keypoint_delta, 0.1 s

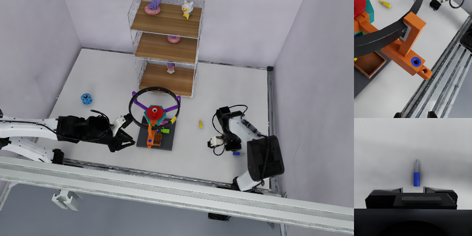R 265 1133 570, 28 96 4, 1 4 -100, 34. L -176 984 519, 76 62 18, 45 -31 -84, 22. Camera 1202, 1 84 54, 100 -1 0

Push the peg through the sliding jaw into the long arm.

R504512501496503498496500489 L502500500502499492499502500
